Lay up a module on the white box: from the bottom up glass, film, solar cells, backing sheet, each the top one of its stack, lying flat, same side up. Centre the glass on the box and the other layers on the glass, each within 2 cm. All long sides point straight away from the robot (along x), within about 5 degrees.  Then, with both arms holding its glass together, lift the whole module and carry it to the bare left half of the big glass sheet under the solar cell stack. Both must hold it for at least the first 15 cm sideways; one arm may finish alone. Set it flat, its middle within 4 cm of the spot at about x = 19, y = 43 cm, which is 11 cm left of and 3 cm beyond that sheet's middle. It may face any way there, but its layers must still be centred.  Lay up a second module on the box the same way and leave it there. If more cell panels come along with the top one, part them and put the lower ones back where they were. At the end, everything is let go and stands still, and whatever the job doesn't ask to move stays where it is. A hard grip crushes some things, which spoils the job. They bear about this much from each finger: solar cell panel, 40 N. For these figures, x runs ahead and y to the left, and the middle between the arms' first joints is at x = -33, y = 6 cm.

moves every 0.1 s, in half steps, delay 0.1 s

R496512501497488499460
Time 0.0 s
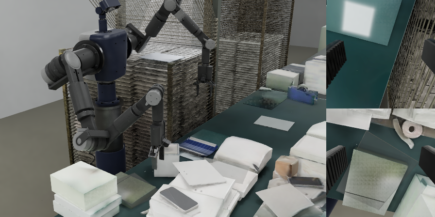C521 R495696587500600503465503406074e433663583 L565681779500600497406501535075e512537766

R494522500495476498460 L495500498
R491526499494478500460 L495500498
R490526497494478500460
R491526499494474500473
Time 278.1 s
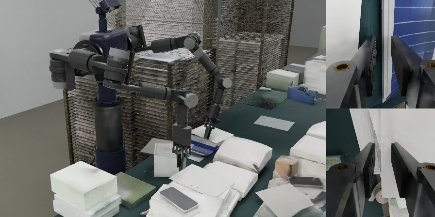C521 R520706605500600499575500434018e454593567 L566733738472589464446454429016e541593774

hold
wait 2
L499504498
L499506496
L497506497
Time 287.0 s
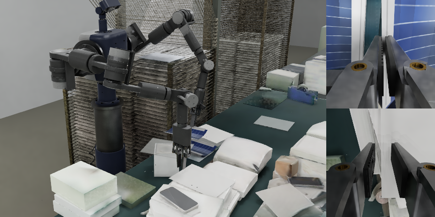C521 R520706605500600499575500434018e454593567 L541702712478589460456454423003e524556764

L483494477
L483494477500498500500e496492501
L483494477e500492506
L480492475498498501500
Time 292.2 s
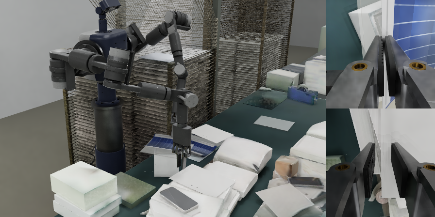C521 R520706605500600499575500434018e454593567 L514703679485589456470454417003e514556753

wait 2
L500504500
L500504500
L498506501
L498506501500498500500
L499506498
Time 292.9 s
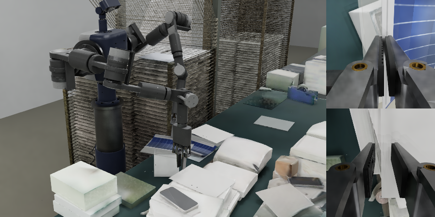C521 R520706605500600499575500434018e454593567 L513703679485589456470454416003e514556753

L497504499
L498504501
L500504500
L498506501
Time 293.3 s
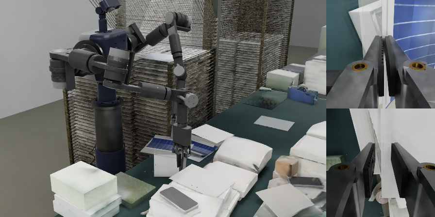C521 R520706605500600499575500434018e454593567 L513704679485589456471454416003e514557752

L498506501
L500504500
L500504500
L500506500500498500500
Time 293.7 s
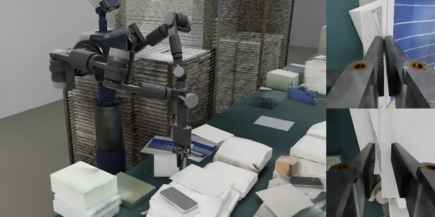C521 R520706605500600499575500434018e454593567 L513705679485589456471454416003e515558752

hold
hold
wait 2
L500500500500500500514
L500500500500500500513
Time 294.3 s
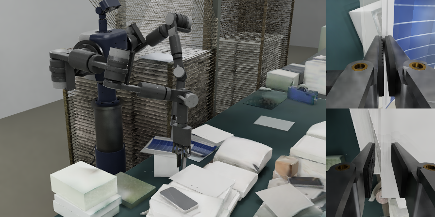C521 R520706605500600499575500434018e454593567 L513706679485589456472453416004e515558752

L500500500500500500510
hold
hold
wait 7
L503486508
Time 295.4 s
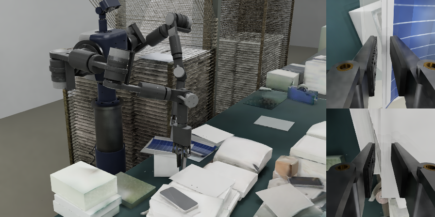C521 R520706605500600499575500434018e454593567 L513706679485589456472453416014e515558752

L505472513
L517454523498500501500
L527444533494500500500
L532464524490500502500
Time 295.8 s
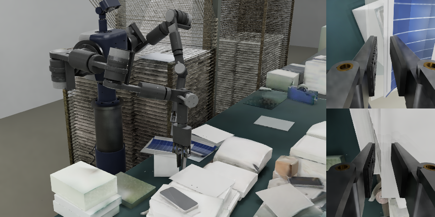C521 R520706605500600499575500434018e454593567 L514700683485588455472453416014e516554756

L529490515491500503500
L526504512491498505500
L526504512489498506500
L526504514489500504500
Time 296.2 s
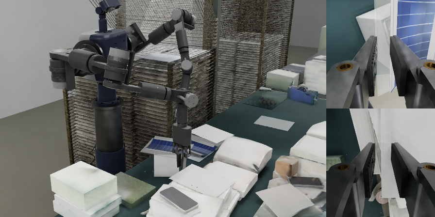C521 R520706605500600499575500434018e454593567 L519697686483585451472448419014e524554766

L526504512491498503500e534522539
L523504511491498505500e526518529
L518502508
L518502508496498501500
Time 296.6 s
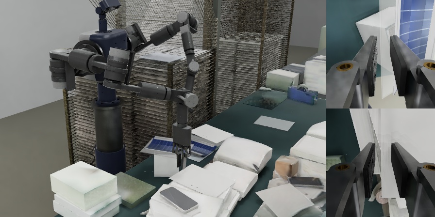C521 R520706605500600499575500434018e454593567 L524698688480581444473441424014e532559775

L517502506494500502500
L517504506492500503500
L515504507494500502500
L513502506495500504500
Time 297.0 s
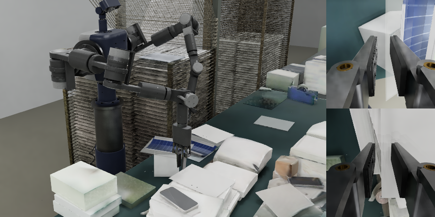C521 R520706605500600499575500434018e454593567 L528699690479578441474438426014e536562780

L513502506
L513502506496498501500
L510502505496500501500
L508502504496500501500
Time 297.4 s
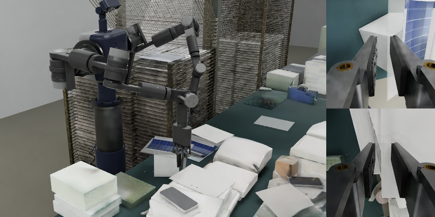C521 R520706605500600499575500434018e454593567 L530699691478576439475435428014e539565784

L510502503
L508500504496500501500
L508500504
L505500502e500502500
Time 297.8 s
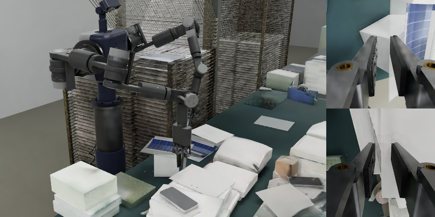C521 R520706605500600499575500434018e454593567 L531700692478575438475434429014e540567787

L505500502498500501500e499500496
L506502504
L507502502498500501500
L504500500
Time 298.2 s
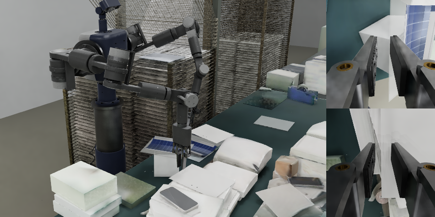C521 R520706605500600499575500434018e454593567 L532699692477574436475432431014e541568787

L505502502
L505500502498500501500
L505500502
L505500502498498501500
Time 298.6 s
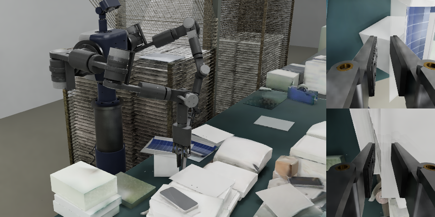C521 R520706605500600499575500434018e454593567 L533700692476573436475432431014e541569788

L505500502
L505502502498500501500
L504502500
hold
